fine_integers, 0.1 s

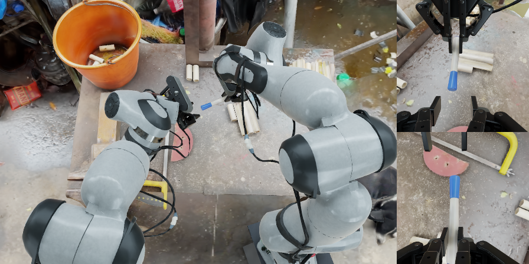R 498 -267 143, -4 34 -94, 99 11 0, 18. L 474 -138 168, 7 -65 -76, -99 -13 2, 46. Camera 3 -8 1372, 31 -10 -95, -30 -95 0
49823,-26678,14274,-19059,-21355,-3313,1767,47416,-13826,16815,19432,-16851,7016,4640

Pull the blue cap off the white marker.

49823,-26678,14274,-19068,-21347,-3316,23,48102,-14502,15931,19181,-16980,7194,4609
